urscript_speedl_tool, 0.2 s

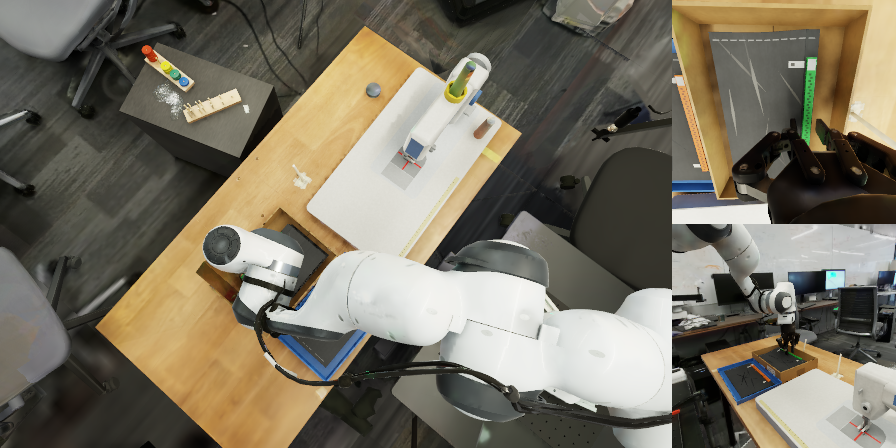R -206 956 84, -2 100 1, -77 -3 64, 35. Camera 1007, 0 98 19, 100 0 0

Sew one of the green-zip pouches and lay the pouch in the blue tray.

speedl(in_tool([0.001, 0.001, -0.004, 0.00, 0.00, 0.00]), a=5)
rq_move(154)
